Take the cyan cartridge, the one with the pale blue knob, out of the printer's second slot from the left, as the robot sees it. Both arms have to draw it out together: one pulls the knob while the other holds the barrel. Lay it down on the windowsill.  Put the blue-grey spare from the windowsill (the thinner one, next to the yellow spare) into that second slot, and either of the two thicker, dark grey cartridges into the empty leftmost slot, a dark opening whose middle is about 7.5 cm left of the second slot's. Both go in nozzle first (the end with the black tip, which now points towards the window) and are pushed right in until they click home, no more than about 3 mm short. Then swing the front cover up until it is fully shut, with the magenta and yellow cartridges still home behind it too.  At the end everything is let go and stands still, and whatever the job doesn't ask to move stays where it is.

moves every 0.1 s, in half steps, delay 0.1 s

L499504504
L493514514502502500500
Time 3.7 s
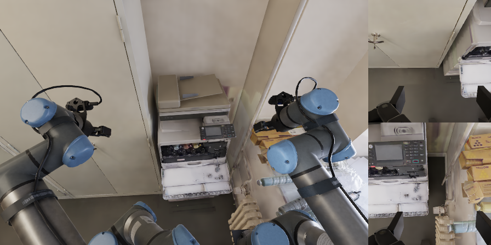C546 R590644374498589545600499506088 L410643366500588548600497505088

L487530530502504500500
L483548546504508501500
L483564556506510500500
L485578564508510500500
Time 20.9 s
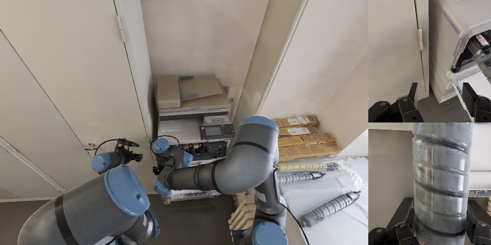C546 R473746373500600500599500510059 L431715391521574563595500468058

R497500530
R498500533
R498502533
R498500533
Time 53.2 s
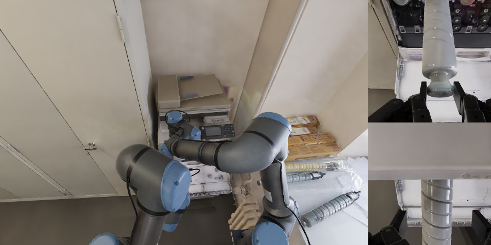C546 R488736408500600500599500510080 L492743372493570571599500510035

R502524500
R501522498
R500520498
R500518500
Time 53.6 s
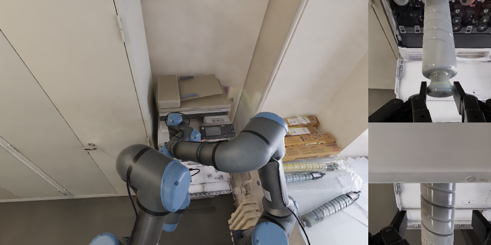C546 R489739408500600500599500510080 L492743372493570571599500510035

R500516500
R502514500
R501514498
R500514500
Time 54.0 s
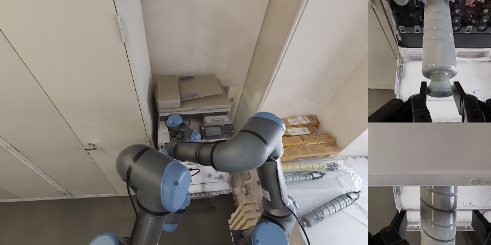C546 R488742408500600500599500510080 L492743372493570571599500510035

R500512500
R500510500
R500508500
R501510498
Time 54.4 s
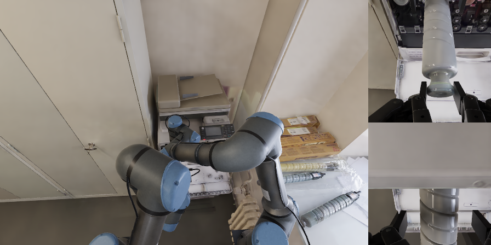C546 R488743408500600500599500510080 L492743372493570571599500510035

R501508498
R500508500
R500508500
R500508500
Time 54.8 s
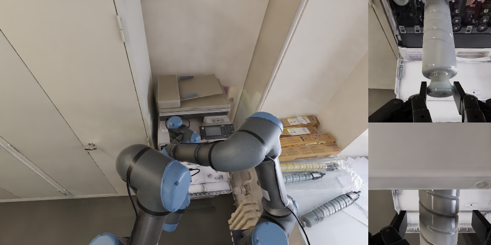C546 R489745408500600500599500510080 L492743372493570571599500510035

R500506500
R500508500
R500508500
R500506500
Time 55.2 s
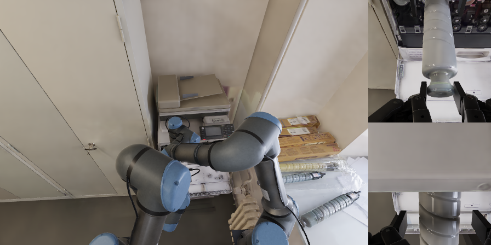C546 R488746408500600500599500510080 L492743372493570571599500510035

R500506500
R501506498
R501506498
R501504498
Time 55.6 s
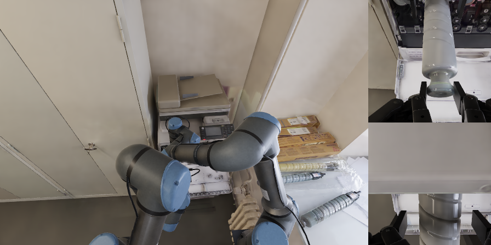C546 R489746408500600500599500510080 L492743372493570571599500510035

hold
hold
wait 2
R498500500500500498484
R498500500500500500484
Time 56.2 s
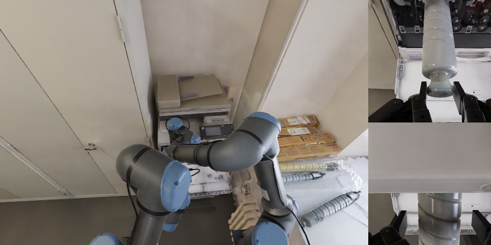C546 R489747407501600500599499510079 L492743372493570571599500510035

R498500500500500500460
R498500500500500500460
R500498500500500500460
R498498500500500500460
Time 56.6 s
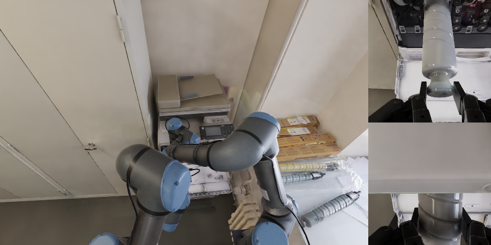C546 R488747407501600500599499510050 L492743372493570571599500510036

R498500500500500500460
R498498500500500500460
R500498500
R500500500
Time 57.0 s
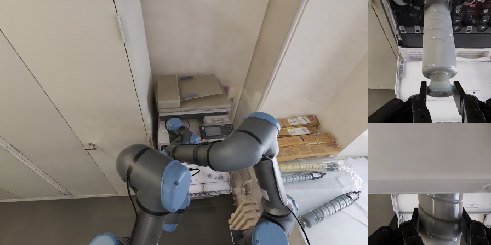C546 R488747407501600500599499511050 L492743372492570571599500511036

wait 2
R500498500 L501500498
R500496498 L501500496
R500496492 L501500489
R502496485 L502502485
R502496477 L504502476
R503498472 L505500470
R502500468 L504500466
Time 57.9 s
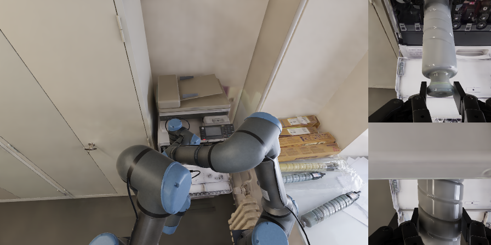C546 R489746404501600500599499510050 L493743368492570571599500511036

R502500468 L504500466
R502498468 L504500466
R504498468 L504500466
R504498468 L504500468
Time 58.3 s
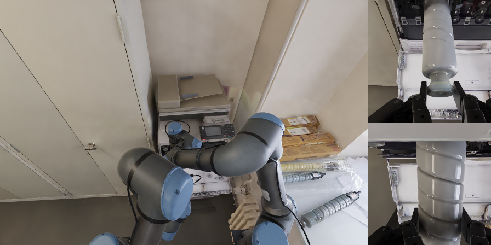C546 R489746398501600500599499510050 L493743362492570571599500511035

R503498479 L504500476
R503498479 L504500476
R502500475 L503500472
R502500468 L504502466
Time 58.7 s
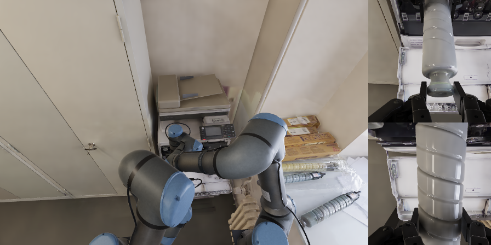C546 R490746393501600500599499511050 L494743357492570571599500511035

R502500468 L504500466
R504498468 L504500466
R504498468 L504500466
R504498468 L504502468
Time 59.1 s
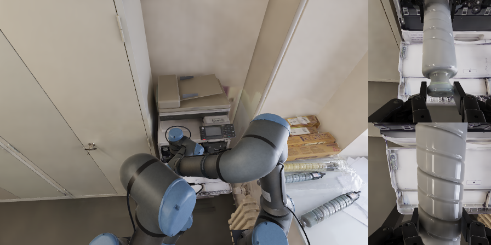C546 R491746386501600500599499510050 L495743351493570571599500511035

R503500479 L502502477
R502500477 L502500477
R502500475 L503500472
R504498468 L504500466
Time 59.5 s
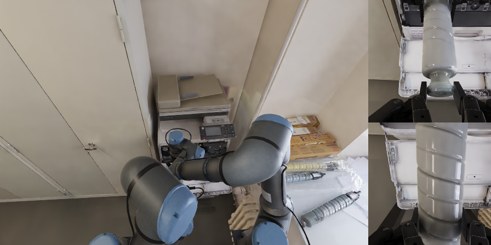C546 R491746382501600500599499510050 L495743347493570571599500511035

R504500468 L504500466
R502500468 L504500466
R502500468 L504500466
R502498468 L504500468
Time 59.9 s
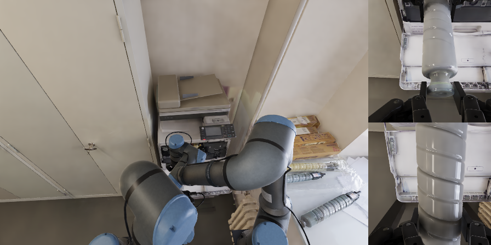C546 R492746376501600500599499511050 L496743341492570571599500511035

R503498479 L502500477
R502498477 L502500477
R504500474 L503502472
R504500468 L504500466
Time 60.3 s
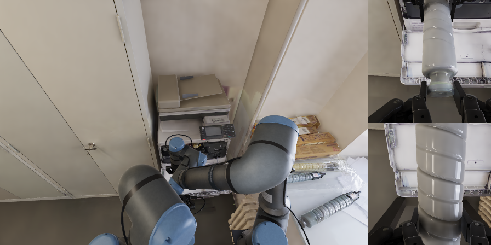C546 R492746371501600500599499510050 L496743335493570571599500511035

R504500468 L504500466
R502500468 L504500466
R504500468 L504500466
R502500468 L504500468
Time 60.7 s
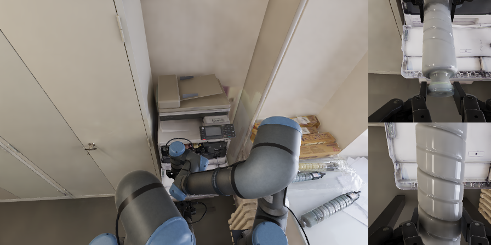C546 R493746365501600500599499511050 L497743330492570571599500511035

R503498479 L502500477
R503500479 L502500477
R502500475 L503500472
R504500468 L504500466
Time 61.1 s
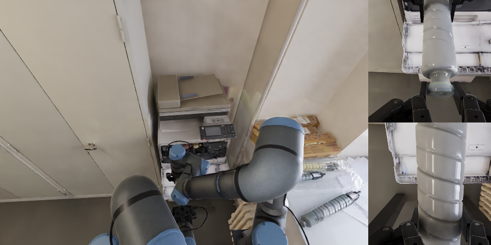C546 R493746361501600500599499511050 L497743325492570571599500511035

R504498468 L504500468
R504498468 L504500468
R502500468 L502500467
R502500468 L504500466
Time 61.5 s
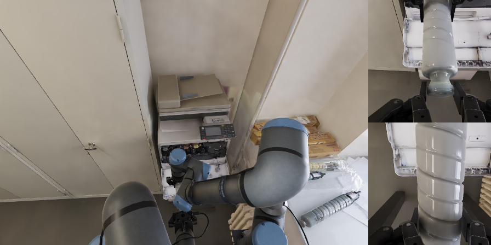C546 R494746355501600500599499510050 L498743319492570571599500511035

R502500477 L502500477
R503500489 L501500489500500500522
L500500498500500500522
L500500500500500500522
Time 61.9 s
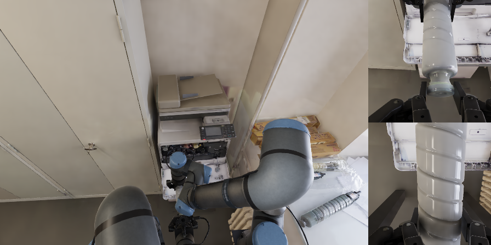C546 R494746352501600500599499510050 L498743316492570571599500511047

L500500500500500500517
hold
hold
hold
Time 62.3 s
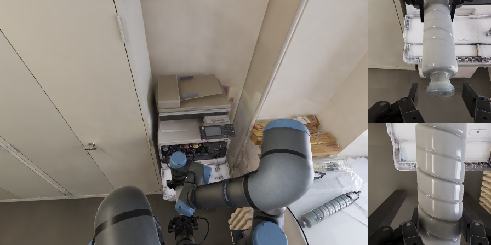C546 R494746352501600500599499510050 L498743316492570571599500511057

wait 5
R500498500 L501496489
R500496500 L503490479
R498494500 L505484470
R498492500 L503482472
R498492500 L503484472
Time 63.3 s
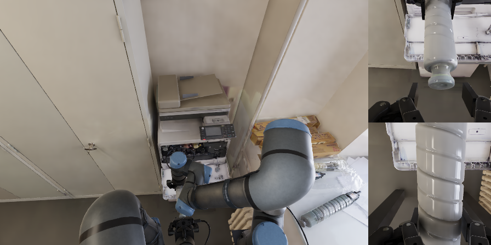C546 R494745352501600500599499510050 L498741311492570571599500511057

R498494500 L503488481
R498488500 L504484483
R498480499 L502478483
R498474499 L503474481
